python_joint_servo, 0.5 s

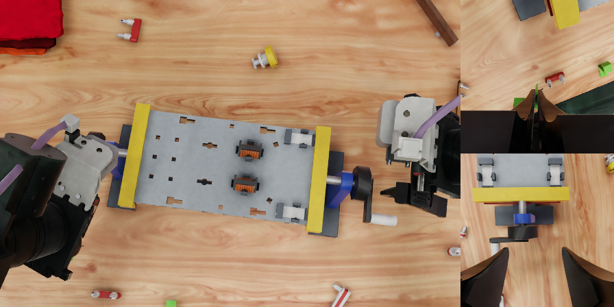R joints 5 82 67 -58 -43 -72, 281 -192 165, 15 69 -70, 99 -14 7, 64. L joints -27 68 53 -57 4 0, 190 198 122, 23 -19 -95, -46 -89 7, 2. Camera 148 -1 755, 24 0 -97, 0 -100 0
right.servo_j([0.087, 1.428, 1.162, -1.017, -0.747, -1.264])
right.gripper.move(0.064)
left.servo_j([-0.463, 1.190, 0.929, -0.997, 0.066, -0.002])
left.gripper.move(0.002)

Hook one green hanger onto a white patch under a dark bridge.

right.servo_j([0.297, 1.285, 1.335, -1.265, -0.583, -0.987])
left.servo_j([-0.545, 1.106, 0.913, -0.920, 0.109, 0.137])
left.gripper.move(0.000)
